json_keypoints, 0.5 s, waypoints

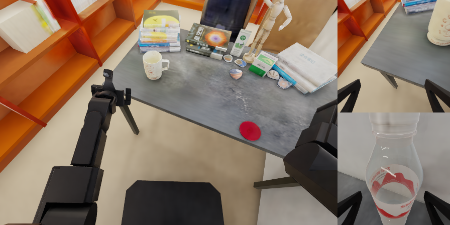R 466 -708 117, -1 -96 -27, -100 0 0, 97. L 606 264 73, 84 6 -54, -1 -99 -13, 99. Base. Camera 215 27 584, 49 1 -87, 3 -100 0
{"right": {"points": [466.2, -592.6, 148.8, 523.9, -708.5, 116.5, 407.2, -707.9, 116.7]}, "left": {"points": [505.6, 255.8, 137.3, 606.0, 204.6, 64.9, 606.9, 322.5, 80.3]}, "base": [0.0, 0.0, 0.000]}

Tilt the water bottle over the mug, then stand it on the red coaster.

{"right": {"points": [464.7, -596.4, 151.9, 522.6, -712.1, 119.3, 405.9, -711.8, 119.6]}, "left": {"points": [505.7, 255.8, 137.3, 606.1, 204.6, 65.0, 607.0, 322.5, 80.4]}, "base": [-0.3, -0.3, 0.000]}
